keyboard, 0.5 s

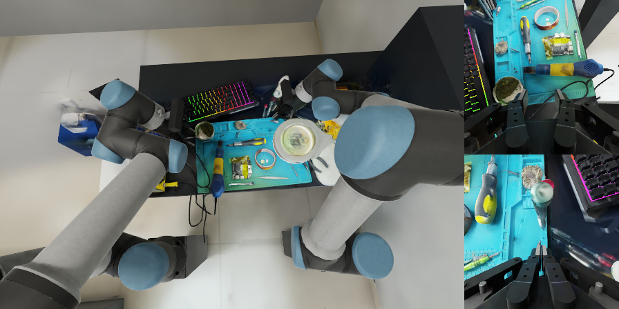R 177 860 467, -47 88 -10, -7 8 100, 1. L -157 721 311, 46 89 -1, -4 0 -100, 40. Camera 898, -1 95 32, 100 2 0

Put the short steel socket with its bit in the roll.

R> a2 s12 x1
